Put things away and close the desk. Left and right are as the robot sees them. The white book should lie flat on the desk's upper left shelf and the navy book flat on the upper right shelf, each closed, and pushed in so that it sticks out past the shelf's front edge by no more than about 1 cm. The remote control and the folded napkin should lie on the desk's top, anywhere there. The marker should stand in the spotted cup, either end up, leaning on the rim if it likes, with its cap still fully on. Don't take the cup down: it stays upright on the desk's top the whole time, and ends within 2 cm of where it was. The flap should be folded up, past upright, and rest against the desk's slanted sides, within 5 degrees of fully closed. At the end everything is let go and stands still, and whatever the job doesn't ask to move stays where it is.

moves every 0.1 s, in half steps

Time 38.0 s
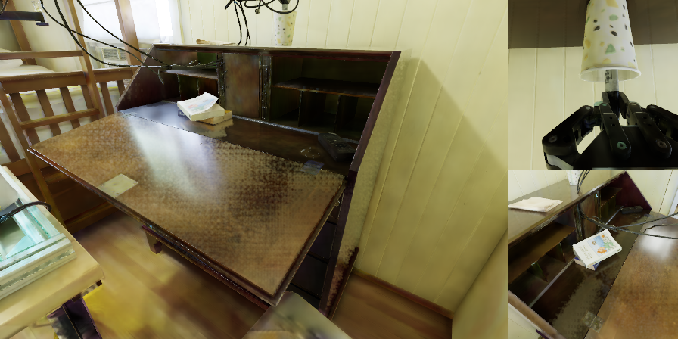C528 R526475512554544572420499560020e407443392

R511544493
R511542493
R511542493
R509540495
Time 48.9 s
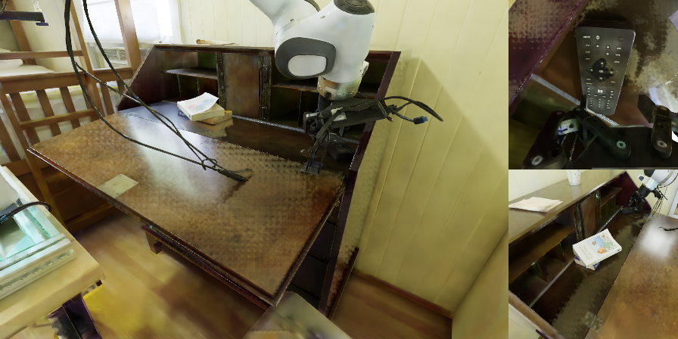C528 R552566419513587548402519491076e435468362

R535528514503502492500
R533528513502502494500
R532528515502502494500
R530524511502502494500
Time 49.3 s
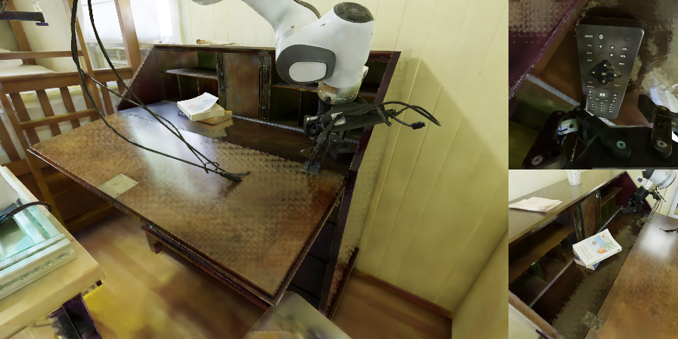C528 R553569420513586549402519492076e436471362

R529518508502502494500
R526514505502502494500
R525514504502502494500
R523514503501502496500
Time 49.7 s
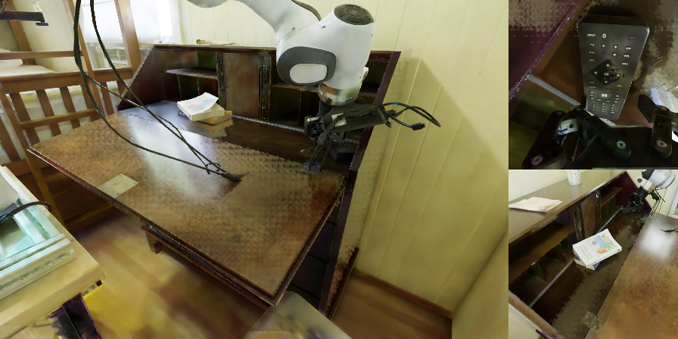C528 R554569421513586549402520492076e436472363

R523514503501502496500
R520514503
R516510502
R512504501
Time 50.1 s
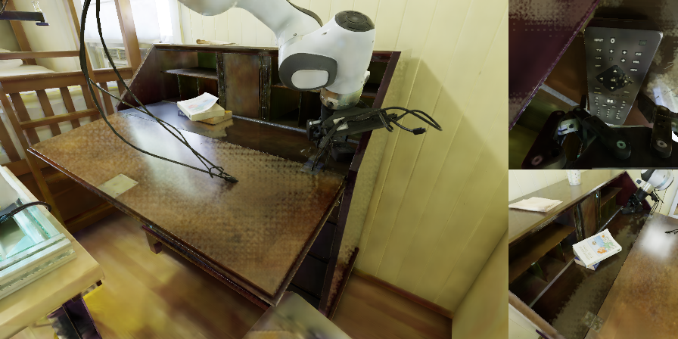C528 R556571421515586549402521493076e437475363

R506498499
hold
hold
hold
hold
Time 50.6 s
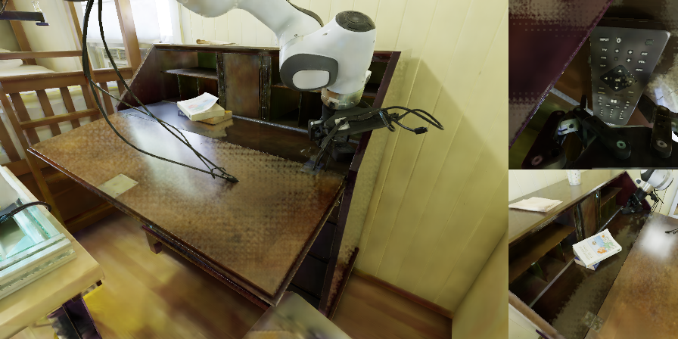C528 R557571421515586549403522493076e437476363

R497498498500500500460
R497498498500500500460
R496500499500500500460
R494502498500500500460
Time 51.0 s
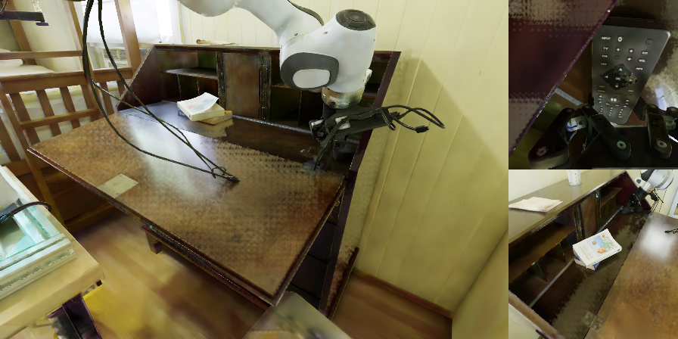C528 R557570421516586549403522493058e437476363

R493504499500500500460
R493504499500500500460
R493504499500500500460
R493504499
R493504499
R493504499
R493504499
R477468500
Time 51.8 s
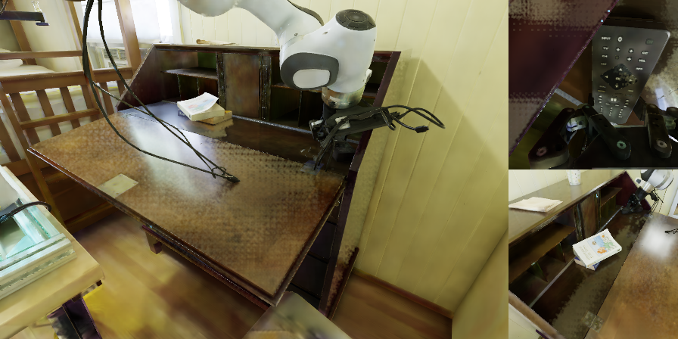C528 R557570421516586549403522493058e437475363

R461432498
R446396498
R433366498
R441386497
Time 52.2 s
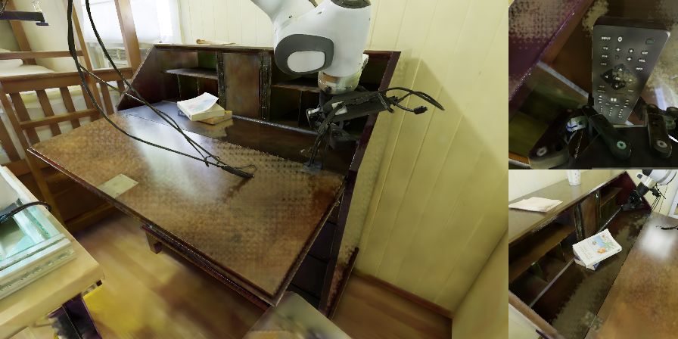C528 R554560421517586548403524492058e434466363

R451420495
R461458495
R470482497502502507490
R476488499504502505490
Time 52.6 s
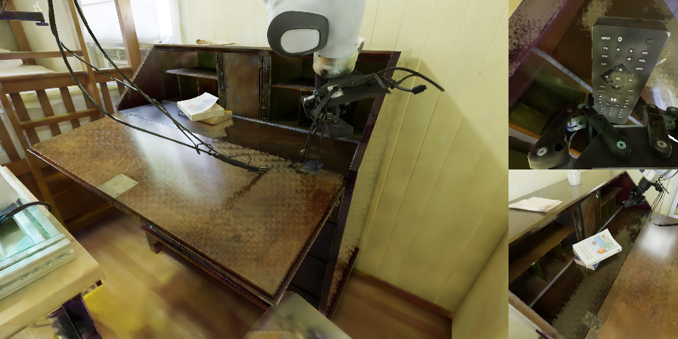C528 R551555421517586548403524492058e431459362

R482486501
R488480503
R493480502
R496486502
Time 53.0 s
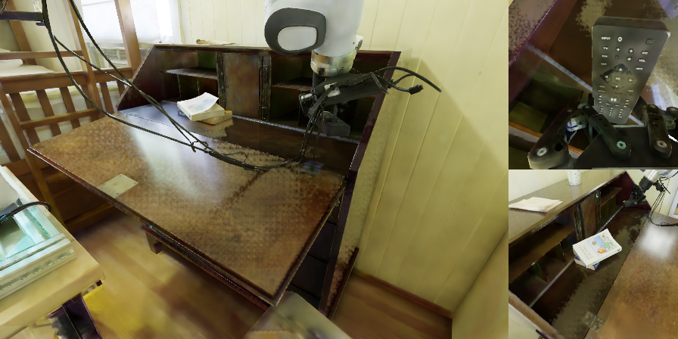C528 R549553421516586549403522493058e430457361

R499494502
hold
R502506501
R502504501
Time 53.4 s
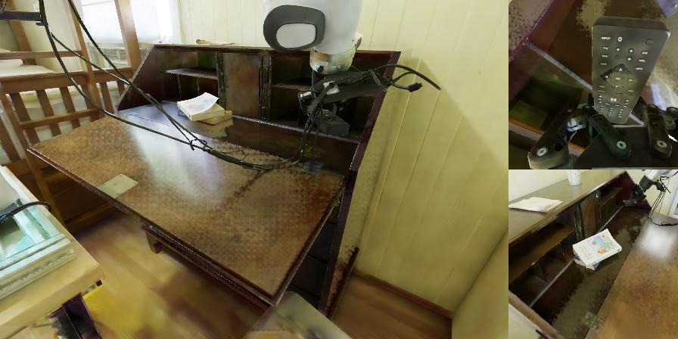C528 R548552421516586549403522493058e429456361

R504504501
R504502501
R504502501
R504502501
R504502501
R504502501
R504502501
R504502501
R504502501
R504502501
R504502501
R504502501
R479464517500506500490
R454428533500512500490
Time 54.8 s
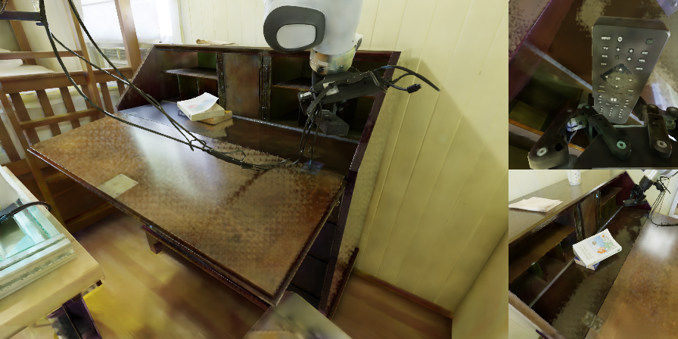C528 R548553421516586549403522494058e429456361

R429392546500518500490
R405370550499520502490
R389362545496522502490
R382364537496522502490
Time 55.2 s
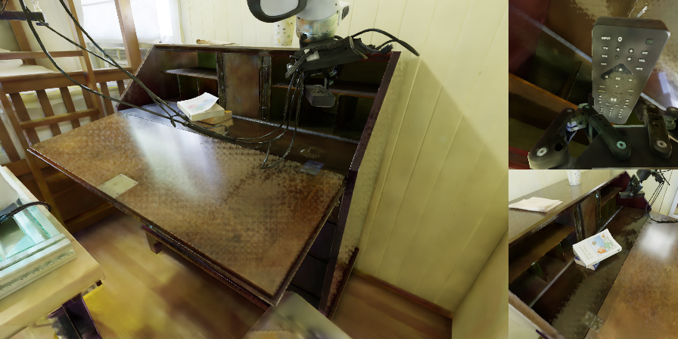C528 R541534432520584550402521503058e420444364

R379374532496524502490
R380382531495526504490
R381392536493526502490
R383398543494528501490
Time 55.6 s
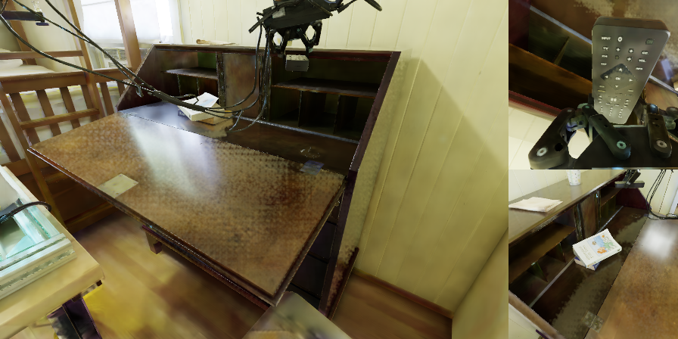C528 R527516443523584548403519514058e407431366

R396418543493524499490
R406436539493522499490
R419452533491520498490
R443470511491516498490
